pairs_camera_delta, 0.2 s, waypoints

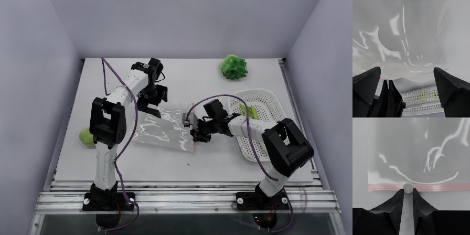R 81 91 1024, -69 30 66, 9 -87 49, 14. L -69 -45 1031, 6 46 89, 30 -86 42, 83. Camera 972, 0 -50 -87

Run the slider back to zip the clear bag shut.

R: position x=-13 y=+46 z=-19 rotation rx=-0.8 ry=-0.4 rz=-0.2 grip=-14 | L: position x=-3 y=+13 z=+28 rotation rx=-1.8 ry=-2.0 rz=+0.6 grip=+1
